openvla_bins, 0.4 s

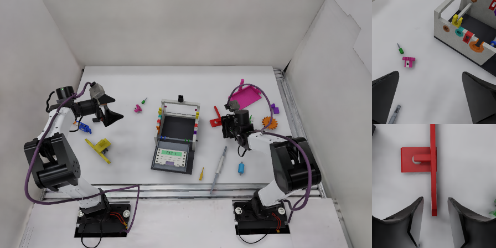R 194 23 1054, -21 -27 94, 96 -23 15, 34. L -292 -70 941, 83 -27 49, 51 73 -46, 94. Camera 946, 0 -53 -85

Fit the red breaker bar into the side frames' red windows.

124 127 137 127 125 128 93 128 128 128 128 128 128 255
